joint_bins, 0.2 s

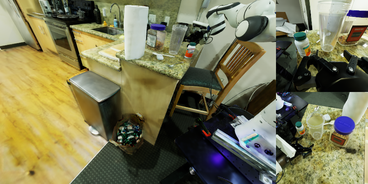R joints -29 63 -3 -46 60 68 56, 678 -117 59, -4 93 -37, 100 5 2, 88. Camera 33 632 319, 66 -38 -65, -46 -89 6

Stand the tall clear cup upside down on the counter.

129 129 128 128 129 129 128 255
